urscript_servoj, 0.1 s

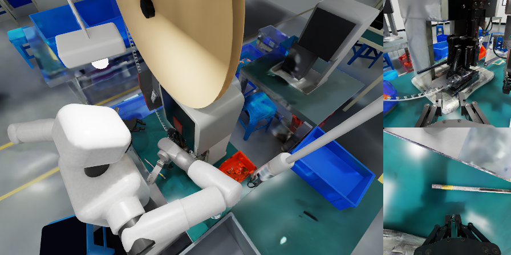R joints 85 13 -111 -111 -18 -14 59, 207 50 59, -10 15 -98, -41 89 18, 7. L joints 78 37 -35 -117 -51 -31 -50, 228 283 179, 74 -67 -8, -68 -74 1, 26. Camera 109 -334 1049, 32 43 -84, 80 -60 0
servoj([1.4871, 0.2316, -1.9416, -1.9287, -0.3082, -0.2391, 1.0237]) # right
rq_move(229) # right
servoj([1.3637, 0.6452, -0.6180, -2.0463, -0.8899, -0.5441, -0.8725]) # left
rq_move(163) # left

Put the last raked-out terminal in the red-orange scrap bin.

servoj([1.5155, 0.3894, -1.8879, -2.0416, -0.2053, -0.1933, 1.0159]) # right
rq_move(255) # right
rq_move(164) # left
